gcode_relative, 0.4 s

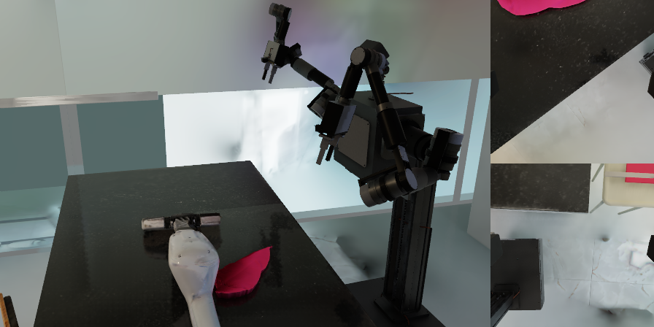R 327 -493 399, 31 -1 -95, -2 -100 1, 82. L 479 411 342, 29 -1 -96, -67 -72 -20, 82. Base. Head 0 40. Camera 1089 1614 812, -28 -90 -34, -95 30 0

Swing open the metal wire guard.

T2 G91 G1 X0.0 Y0.0 Z0.0 A0.0 B0.0 C0.0 S81.8
M100 (base) 15.8 12.2 -0.2
